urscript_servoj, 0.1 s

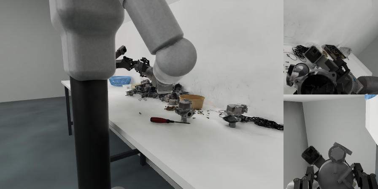R joints 22 21 -66 -84 116 25 25, 321 187 228, 16 97 18, -2 19 -98, 60. L joints 10 90 52 -112 -107 -29 -55, 292 193 246, 57 -82 5, -60 -38 70, 5. Camera -156 -636 259, 49 85 -19, 86 -50 0
servoj([0.3868, 0.3664, -1.1483, -1.4585, 2.0278, 0.4309, 0.4410]) # right
rq_move(42) # right
servoj([0.1822, 1.5653, 0.9026, -1.9510, -1.8739, -0.5138, -0.9544]) # left
rq_move(238) # left

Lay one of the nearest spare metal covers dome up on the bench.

servoj([0.3854, 0.3644, -1.1489, -1.4522, 2.0294, 0.4328, 0.4439]) # right
rq_move(129) # right
rq_move(255) # left
